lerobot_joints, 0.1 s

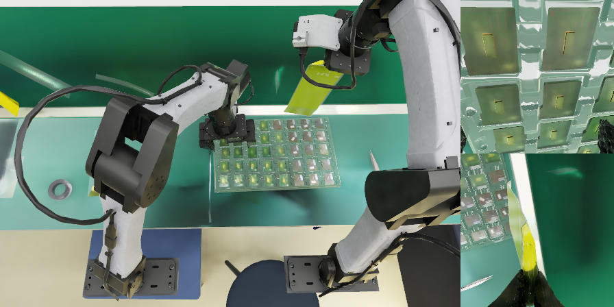R joints 4 109 126 -91 0 -76, 387 -198 275, 28 2 -96, 95 -17 27, 8. L joints -31 124 90 -59 13 -32, 321 -2 22, -15 -17 -97, 3 -99 16, 94. Camera 25 11 722, 36 -1 -93, -2 -100 1
{"right_j1.pos": 4.3, "right_j2.pos": 108.7, "right_j3.pos": 126.0, "right_j4.pos": -91.2, "right_j5.pos": 0.5, "right_j6.pos": -76.3, "right_grip.pos": 9, "left_j1.pos": -30.6, "left_j2.pos": 124.0, "left_j3.pos": 90.5, "left_j4.pos": -58.6, "left_j5.pos": 12.7, "left_j6.pos": -32.0, "left_grip.pos": 100}

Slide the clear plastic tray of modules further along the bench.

{"right_j1.pos": 4.3, "right_j2.pos": 108.7, "right_j3.pos": 126.0, "right_j4.pos": -91.2, "right_j5.pos": 0.5, "right_j6.pos": -76.3, "right_grip.pos": 0, "left_j1.pos": -31.3, "left_j2.pos": 124.4, "left_j3.pos": 91.8, "left_j4.pos": -58.1, "left_j5.pos": 14.3, "left_j6.pos": -32.6, "left_grip.pos": 100}
